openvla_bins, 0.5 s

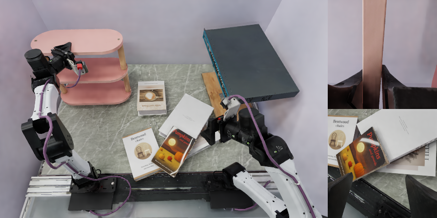R 184 79 768, -53 -26 81, 84 -30 46, 81. L -408 -272 863, 46 -71 52, 4 61 79, 17. Camera 966, 2 -52 -85

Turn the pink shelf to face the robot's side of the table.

128 128 128 128 128 128 230 127 135 141 123 130 126 0
